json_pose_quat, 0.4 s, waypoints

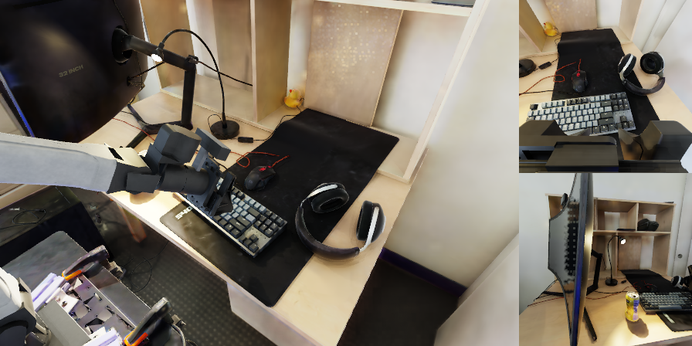R 416 -126 132, 75 -22 -63, -29 -96 0, 56. Camera 84 -471 621, 62 44 -65, 56 -83 -2
{"arm": {"position": [0.416, -0.126, 0.132], "rotation": [0.062, 0.892, -0.132, 0.428], "gripper": 0.056}}

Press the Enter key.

{"arm": {"position": [0.379, -0.117, 0.177], "rotation": [0.070, 0.867, -0.132, 0.475], "gripper": 0.074}}
